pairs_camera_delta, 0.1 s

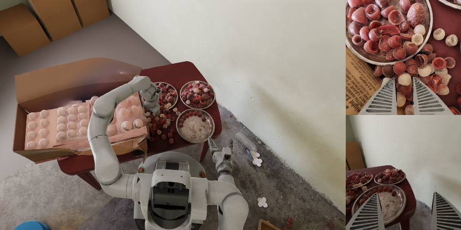R 276 138 1228, 8 -63 77, 100 9 -2, 119. L -130 -12 1464, 0 38 93, 87 45 -18, 37. Camera 1328, 2 -50 -87

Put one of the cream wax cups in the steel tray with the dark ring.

L: position x=+3 y=+3 z=+7 rotation rx=-0.1 ry=+0.5 rz=-0.4 grip=+1
